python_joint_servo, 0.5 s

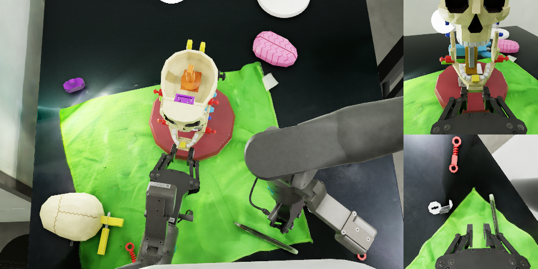R joints 95 26 -129 -115 -33 -50 51, 209 -141 72, -19 -19 -96, -80 60 4, 17. L joints -8 37 84 -101 -21 -21 62, 333 48 75, 96 -24 -16, -24 -97 0, 24. Camera 105 19 891, 30 -1 -95, -3 -100 0
right.servo_j([1.655, 0.448, -2.246, -2.012, -0.575, -0.881, 0.888])
right.gripper.move(0.017)
left.servo_j([-0.141, 0.643, 1.473, -1.766, -0.360, -0.362, 1.078])
left.gripper.move(0.024)

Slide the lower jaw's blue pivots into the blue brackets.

right.servo_j([1.638, 0.484, -2.280, -1.987, -0.545, -0.908, 0.913])
right.gripper.move(0.016)
left.servo_j([-0.095, 0.629, 1.405, -1.794, -0.317, -0.323, 1.076])
left.gripper.move(0.000)
